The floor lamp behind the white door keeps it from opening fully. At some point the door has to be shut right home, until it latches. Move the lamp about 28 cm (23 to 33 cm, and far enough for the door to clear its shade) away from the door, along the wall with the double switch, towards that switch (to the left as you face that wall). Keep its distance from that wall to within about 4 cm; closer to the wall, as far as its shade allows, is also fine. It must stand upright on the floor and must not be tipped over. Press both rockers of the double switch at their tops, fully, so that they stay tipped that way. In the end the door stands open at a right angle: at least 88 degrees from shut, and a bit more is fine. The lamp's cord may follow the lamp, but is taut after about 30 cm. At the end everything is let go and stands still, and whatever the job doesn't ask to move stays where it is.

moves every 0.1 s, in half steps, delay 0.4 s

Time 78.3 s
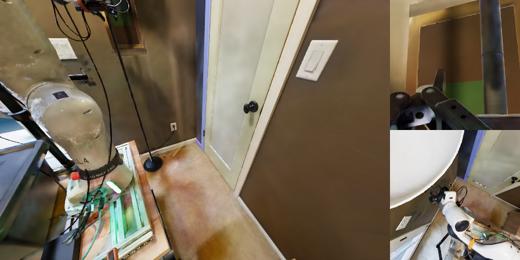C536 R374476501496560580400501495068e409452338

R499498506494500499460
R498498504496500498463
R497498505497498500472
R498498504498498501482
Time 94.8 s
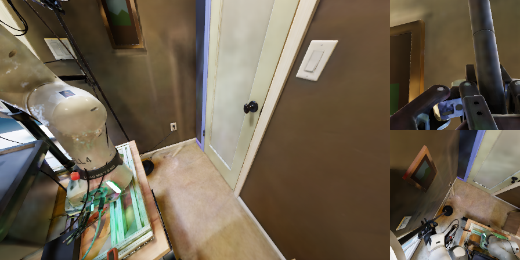C536 R332471467494561579400499493018e393455314

R502516499
R507518502
R511518507
R525520519
R536520530
R545522541
R550524550
R551524554497494500490
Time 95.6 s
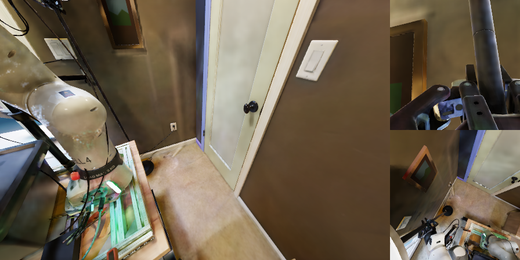C536 R333471467495561579400500494018e393455314

R549526555497494500490
R548526554496494498490
R544528552496494498490
R537528547494492499490
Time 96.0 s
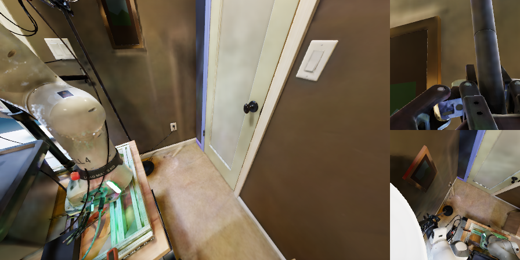C536 R340471472497561579400499496018e393454316

R529526543494492499490
R516526533494492499490
R504524525494492499490
R494524515494492499490
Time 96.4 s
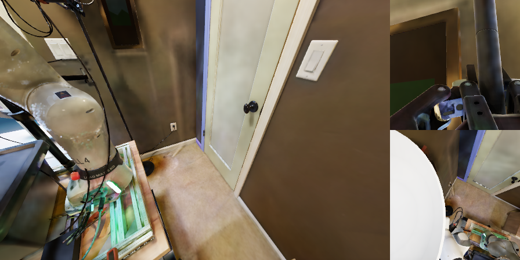C536 R349471480497560580400500497017e396453320

R489522509493492498490
R489522506493492498538
R489522506493492498538
R489522506493492498538
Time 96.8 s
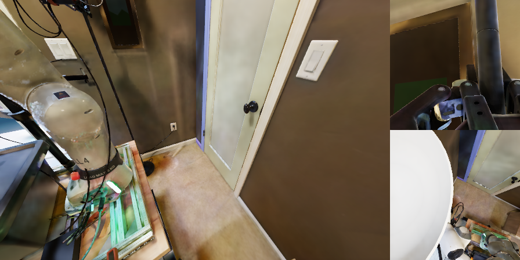C536 R354472484497560580400499497017e398453324

R491522505494494499529
R494518505494494499521
R495512504497496500512
R497504502
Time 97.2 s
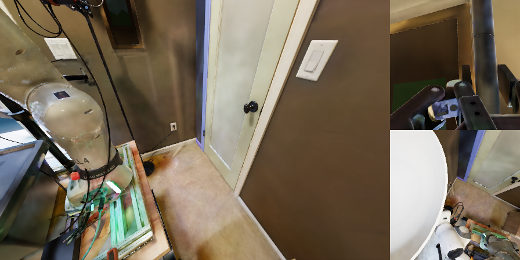C536 R354472484497560580400499496030e398453324

hold
R502496499
R502496499
R503498498
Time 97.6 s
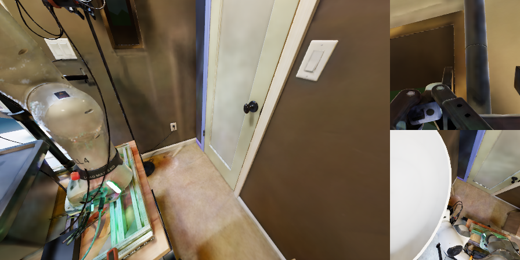C536 R353475485495562578400499494055e400452326

R504498499
R504500499
R504500499
R503500498
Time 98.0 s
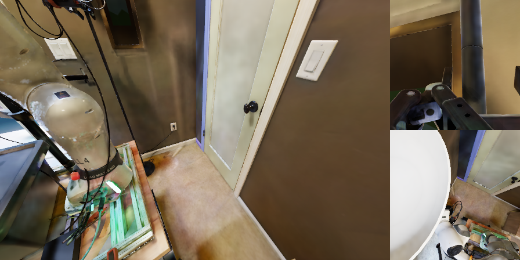C536 R353475485494562578400499493055e400452326

hold
hold
hold
hold
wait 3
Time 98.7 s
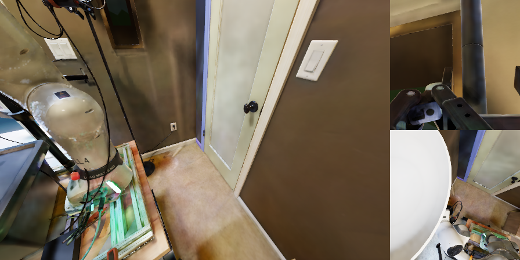C536 R353475485494562578400499493055e400452326

hold
hold
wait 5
R504498499498500501493
R510498497500500500493
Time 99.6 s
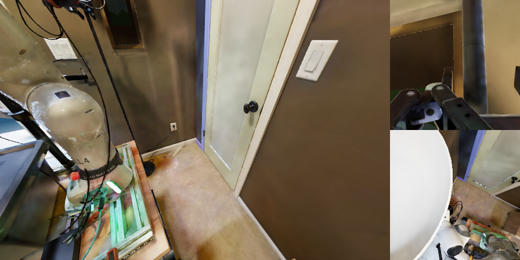C536 R353475485495562578400500493055e400452326

R515498496500500500489
R518500493498500501494
R511500494498498501460
R503500495500496500460
R498500497499496498460
R495502497499494498469
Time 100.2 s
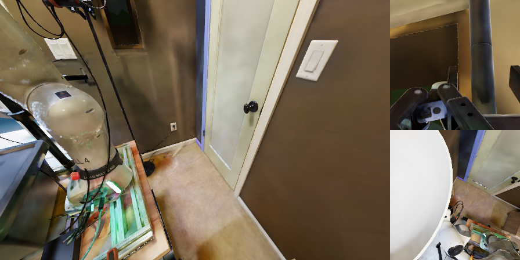C536 R355474485496562579400500495045e400452325

R496502498499494498479
R497502500499496498482
R499502498499496498482
R500502500499496498482
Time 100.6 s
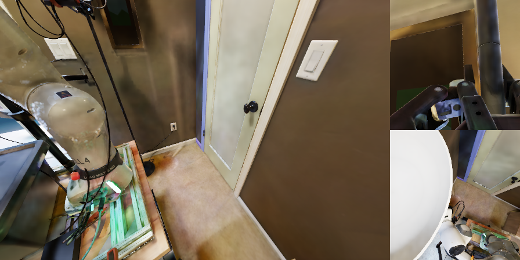C536 R356474484496562579400499496019e400452324

hold
hold
hold
hold
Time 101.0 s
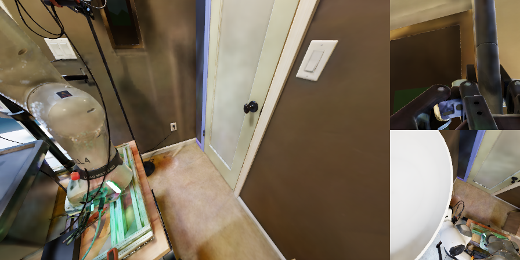C536 R356474484495562578400499494018e400452324

R496502498
R492502496
R480502488
R468502482
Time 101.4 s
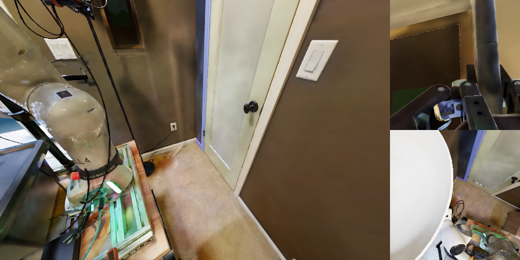C536 R356474484494562578400500493018e399452324

R459502477
R450502473
R453502473
R461504477
R474490483500506503490
R483476488498506504490
R488476492498506504490
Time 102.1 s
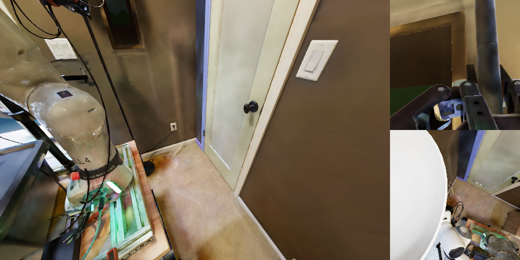C536 R352474482494562578400501491018e399452323

R489476493498506504490
R488476494498506504490
R488476494498506504490
R488476494498506504490
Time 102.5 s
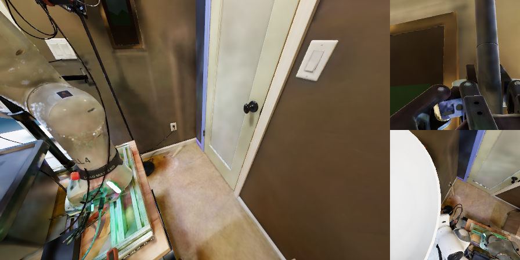C536 R349474481494561579400502491018e398453322

R486476496501504504490
R486476498501504504490
R490476500
R495476504
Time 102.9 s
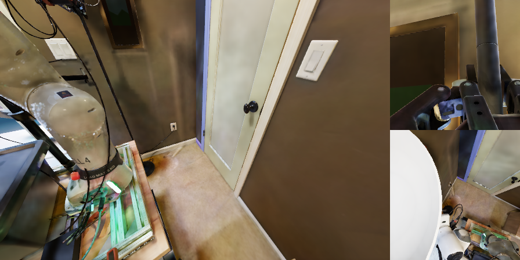C536 R350474480494562578400502492018e398453322

R501476507
R503476510507502502490
R503476510507500502490
R502476509
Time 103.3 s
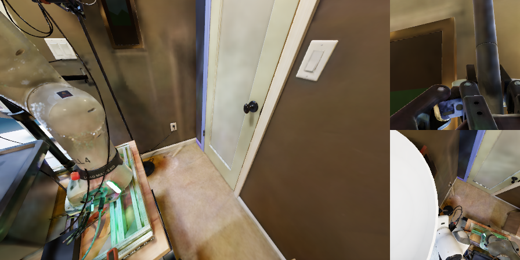C536 R348474479495564577400500493018e397453322

R499476508
R498476507506498501490
R497476505506498501490
R497476505506498501490
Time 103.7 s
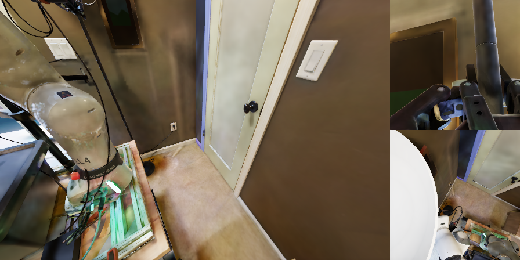C536 R348474479496564577400500494018e397453322

R497476505506498501490
R498476504506498501490
R498476504506500501490
R500476503
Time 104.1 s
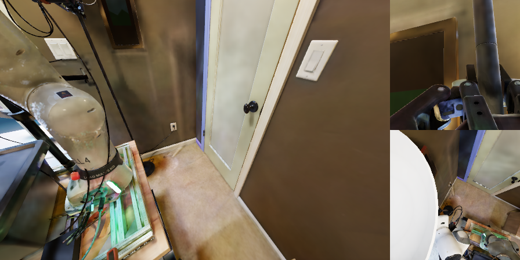C536 R348474479495564577400500494018e398453322

R500476503
R501472504
R501468504
R501464504
R502460503
R502458503
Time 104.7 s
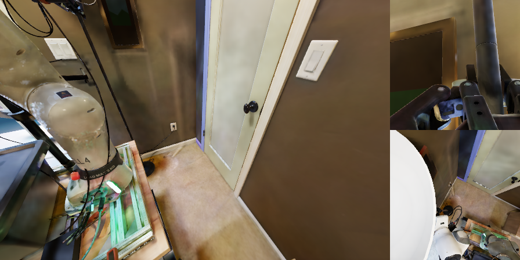C536 R348474479495564577400500494018e398453323

R501456502
R503458500
R503462500
R504464499
R504468499
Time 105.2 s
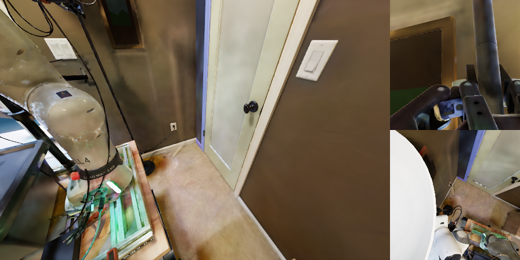C536 R348473480495564577400500493018e398453323

R504474499
R504482499
R500500500500500500490
R500500500
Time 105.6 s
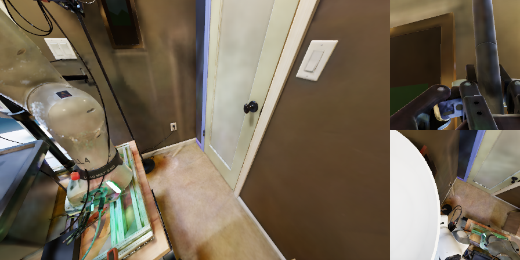C536 R347472480495563577400500493018e398453323

R500490500
R500480500
R500470500
R499460498
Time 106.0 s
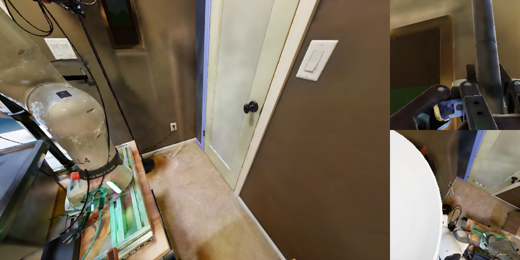C536 R347473480494564577400499493018e398453324

R500450497
R500440497
R502434499
R502432499
R502432499
R502432499
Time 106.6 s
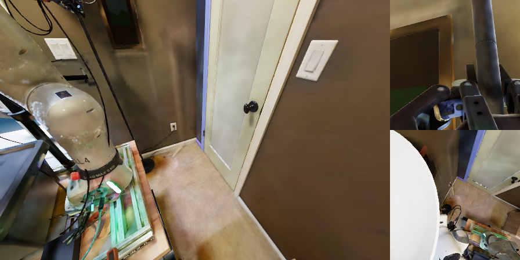C536 R347472480494565576400499493018e399452325

R502432499
R502434499
R502444499
R502456499
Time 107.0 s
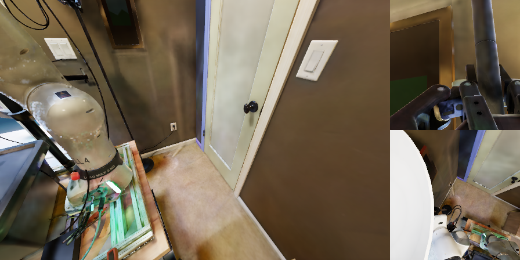C536 R347467480494565576400499493018e399452326

R502464499
R502470499
R502472499
R502472496
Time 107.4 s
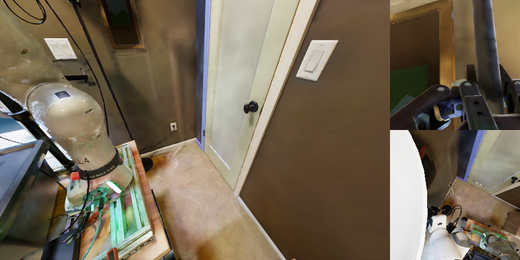C536 R347462480494564576400499494018e400452327

R502470496
R502470496
R502470496
R502470496
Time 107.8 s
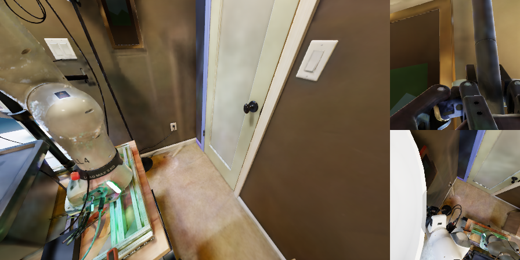C536 R347461481494565576400498494018e400452327

R502470496
R502470496
R502470496
R502470496
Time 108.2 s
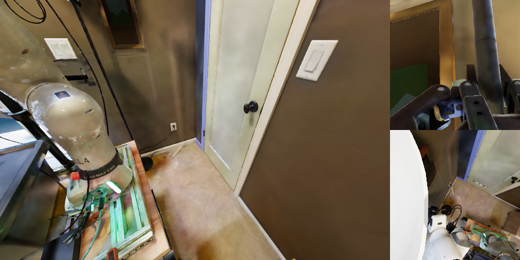C536 R347462481494565576400498494018e400452327

R502470496
R502470496
R502470496
R502470496
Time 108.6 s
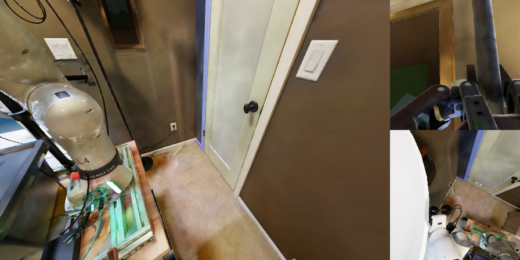C536 R347462481494565576400498494018e400452327

R502472496
R502476496
R502480496
R502486493
R502490493
R502494493
R501498492
R500500500500500500490
R500500500
R497482500
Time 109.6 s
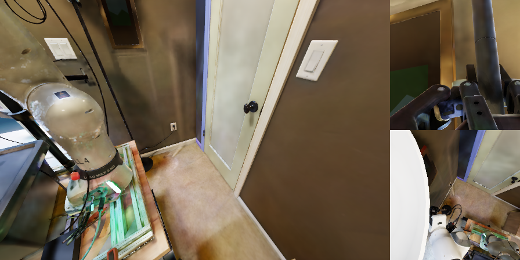C536 R347462481494565576400498494018e400452328

R499462498
R495452497
R493442498
R494436499
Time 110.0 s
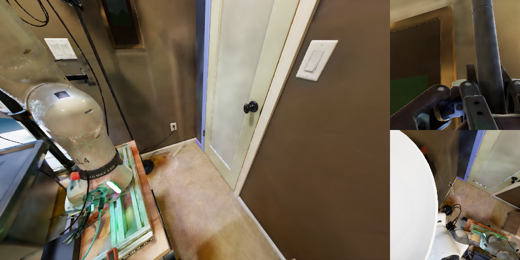C536 R348466482494567574400498494018e401452329

R496436501
R498436501
R497436502
R496434501
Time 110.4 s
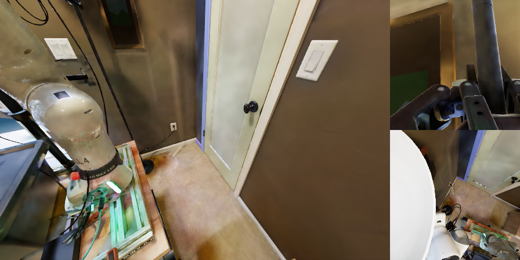C536 R347464482494566575400499494018e401452330

R494422499
R492410499
R488384497
R482382494
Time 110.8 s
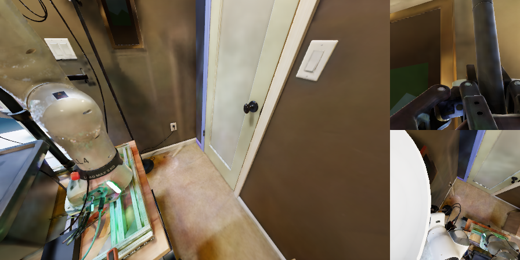C536 R347461483495566575400499494017e402452331

R480384491e524502540
R484400490e520502535
R479402486e519502533
R478414485e515502529
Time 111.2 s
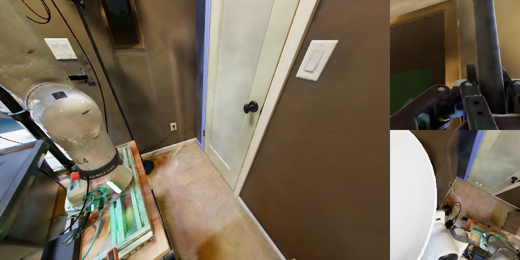C536 R348462484496567574400499495017e403452333

R475416481
R475430481e511502520
R472430481501494502490
R477440480e507502515
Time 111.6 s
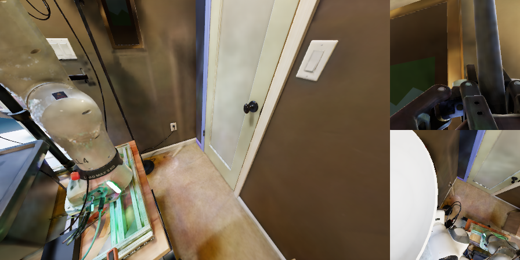C536 R349458485496566575400499496017e404452335

R474440480501494502490
R479458483
R477460480500494500490e502500506
R469460476502492499490
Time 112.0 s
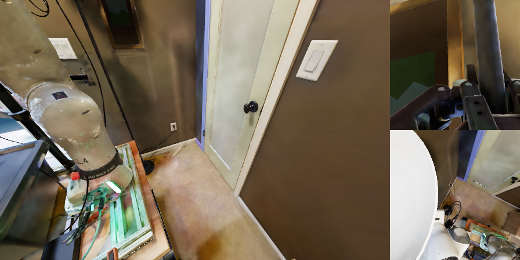C536 R349455485496566575400499496017e405452336

R474466480502494499490
R480474485500494497490
R484478487
R484478487
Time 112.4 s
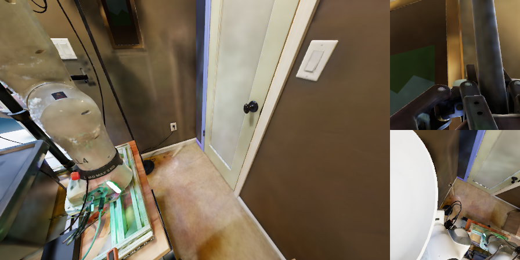C536 R349453485495566575400497496017e406452337

R486478488
R484478487
R484478487
R484478487503496498490
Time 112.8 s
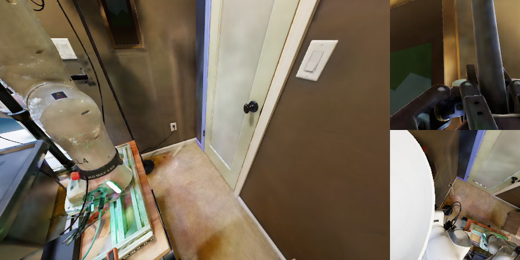C536 R348451484495566575400497496017e406453338

R484478487503494498490
R476478486503494498490
R469478486503494498490
R458478485503496498490
R450478486
R500500500500500500490
R500500500
R517498499
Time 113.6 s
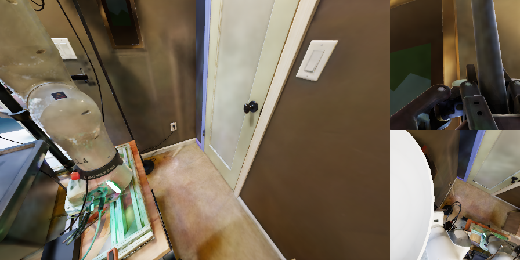C536 R348452484495566575400498496017e406453338

R518498496
R513496490
R514496486502496496490
R515496483502496496490
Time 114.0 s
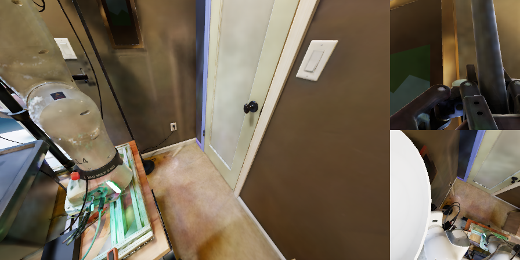C536 R348453485496566575400497497017e407453339

R519496482503496495490
R522494483503496495490
R525494483503496495490
R525494483503496495490
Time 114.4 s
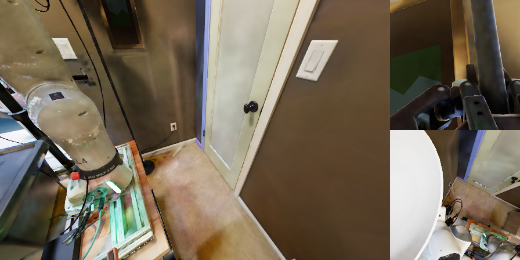C536 R353453487495567574400496498017e407453339

R524494486503496495490
R524494486505496493490
R526494487505496493490
R518496488503496495540
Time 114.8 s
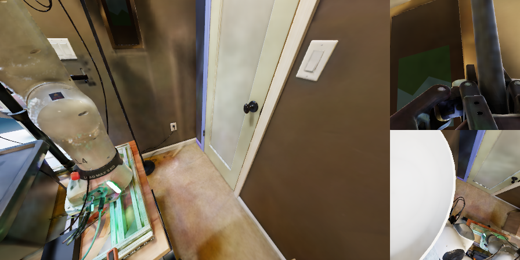C536 R358453487495567574400495498017e405452335

R511498488503496495540
R513500490502494496540
R500500500500500500540
R500500500500500500540
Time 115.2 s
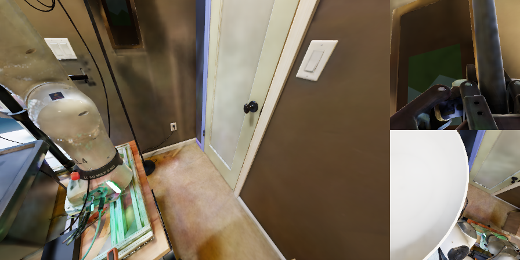C536 R362452487496567574400496498017e404452333

R498532504494500499535
R502564506488500497526
R502602509478500495517
R499622511475500494509
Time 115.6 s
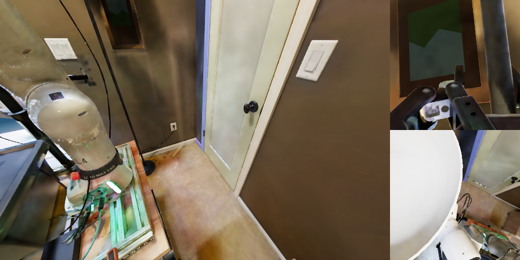C536 R362434487494555583400493497041e404452332

R496628511474500493500
R495630509474500493500
R495622509475500494500
R497602505478500495500
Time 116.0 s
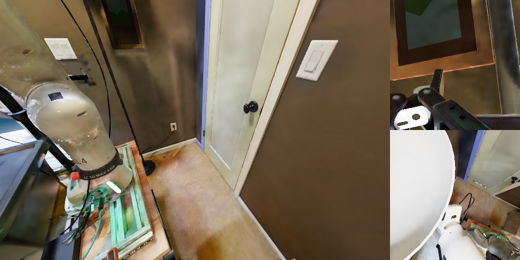C536 R363424486493549587400491497072e404452332

R498570501485500497500
R500538497492500496500
R500514497
R499502496
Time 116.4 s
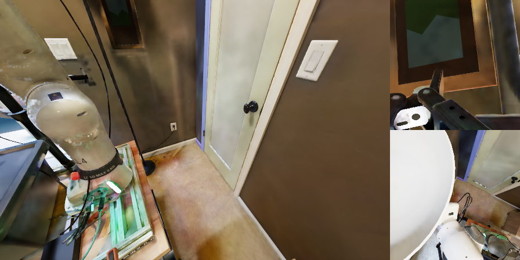C536 R363433488493554584400492497072e404452333

R502496496
R503494498
R506494498
R504494499
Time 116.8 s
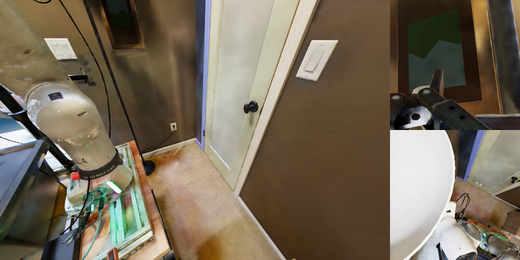C536 R362441488494559581400494497072e404452333

R503496498
hold
hold
hold
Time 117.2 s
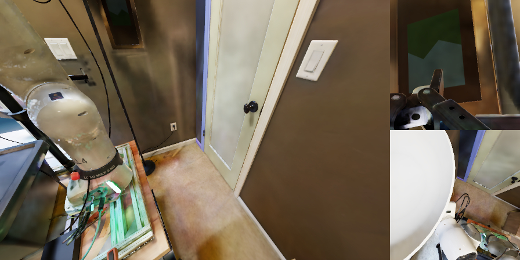C536 R362441488494559581400494497072e404452333

hold
hold
R499508498
R499514498
